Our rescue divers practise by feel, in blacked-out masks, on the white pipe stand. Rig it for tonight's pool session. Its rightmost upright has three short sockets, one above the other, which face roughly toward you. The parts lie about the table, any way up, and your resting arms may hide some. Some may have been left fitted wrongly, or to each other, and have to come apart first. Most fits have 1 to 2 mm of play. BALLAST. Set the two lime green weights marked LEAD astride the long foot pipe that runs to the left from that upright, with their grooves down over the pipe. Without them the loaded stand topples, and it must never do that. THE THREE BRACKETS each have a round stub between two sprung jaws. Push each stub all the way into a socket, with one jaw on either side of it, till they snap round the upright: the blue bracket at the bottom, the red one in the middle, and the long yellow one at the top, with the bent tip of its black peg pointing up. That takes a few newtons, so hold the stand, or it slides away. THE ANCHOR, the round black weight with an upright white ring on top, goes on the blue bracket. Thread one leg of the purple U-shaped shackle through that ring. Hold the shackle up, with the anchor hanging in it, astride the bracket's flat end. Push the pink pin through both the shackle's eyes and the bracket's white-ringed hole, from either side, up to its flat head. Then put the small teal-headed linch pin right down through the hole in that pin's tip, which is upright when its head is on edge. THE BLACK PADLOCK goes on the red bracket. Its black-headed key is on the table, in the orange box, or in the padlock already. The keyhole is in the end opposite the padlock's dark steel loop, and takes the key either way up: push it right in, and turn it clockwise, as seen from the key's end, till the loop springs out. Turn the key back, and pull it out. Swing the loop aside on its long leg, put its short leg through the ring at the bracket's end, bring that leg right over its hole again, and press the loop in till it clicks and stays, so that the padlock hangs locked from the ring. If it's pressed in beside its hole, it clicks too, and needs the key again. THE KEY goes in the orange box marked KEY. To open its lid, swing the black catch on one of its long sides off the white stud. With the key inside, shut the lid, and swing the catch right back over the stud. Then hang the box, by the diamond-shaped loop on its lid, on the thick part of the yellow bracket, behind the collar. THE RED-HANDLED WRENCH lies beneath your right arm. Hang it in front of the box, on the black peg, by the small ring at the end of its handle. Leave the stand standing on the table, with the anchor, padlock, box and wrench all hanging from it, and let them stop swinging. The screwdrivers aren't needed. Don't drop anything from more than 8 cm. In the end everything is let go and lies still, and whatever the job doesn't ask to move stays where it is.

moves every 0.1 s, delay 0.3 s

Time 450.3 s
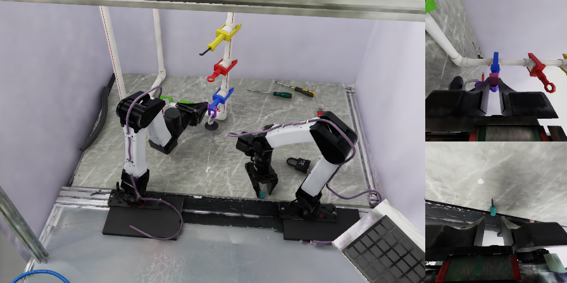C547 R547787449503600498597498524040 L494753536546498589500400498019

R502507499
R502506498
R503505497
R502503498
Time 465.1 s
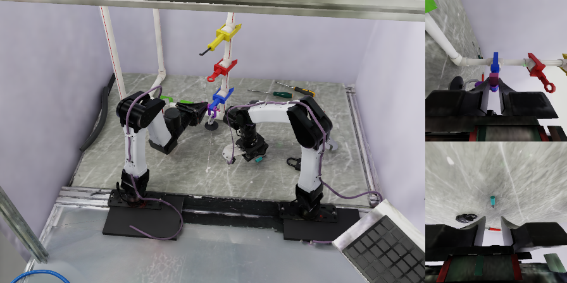C547 R545778493513598513440497580039 L495753536546498589500400498019

R503524504
R503519503
R503516503
R503515502
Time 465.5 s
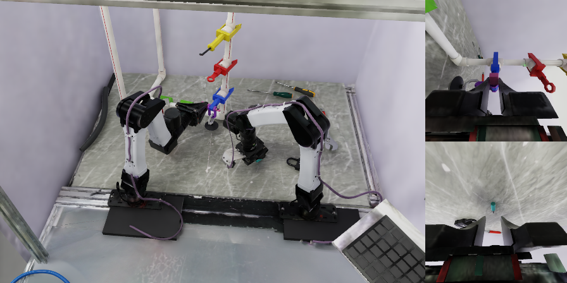C547 R545784492514598513440498580039 L495753536546498589500400498019

R504517502
R505518501
R505518501
R505514501
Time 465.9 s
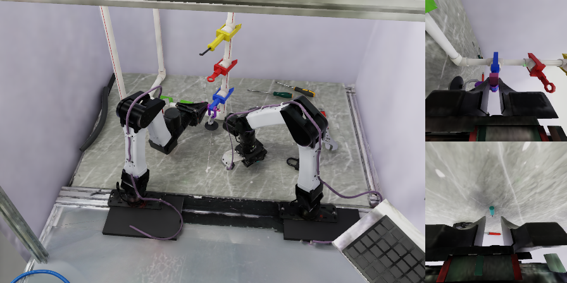C547 R545786493513598514440497580039 L495753536546498589500400498019

R505511501
R505509501
R506509501
R506508500499502499500
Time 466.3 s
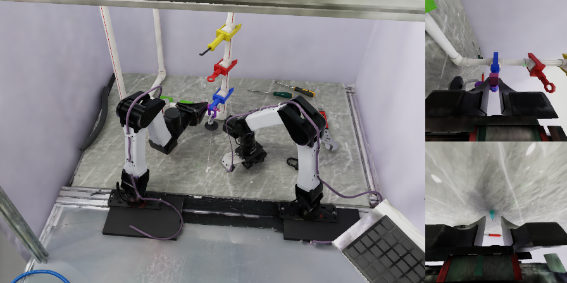C547 R545788493513598514440497580039 L495753536546498589500400498019

R506508500498502499500
R506507500
R503505500
R501502500
